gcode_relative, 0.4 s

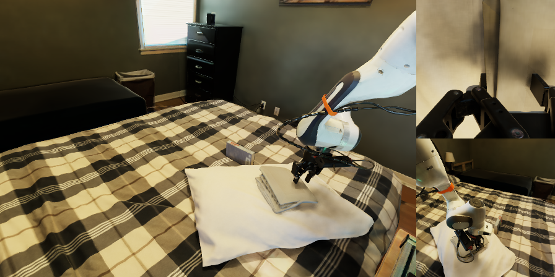R 437 -200 161, 4 8 -100, 42 90 9, 55. Camera 189 552 744, 65 -56 -51, -63 -77 6

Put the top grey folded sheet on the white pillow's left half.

G91 G1 X0.9 Y0.3 Z-0.6 A0.0 B0.0 C0.0 S56.4
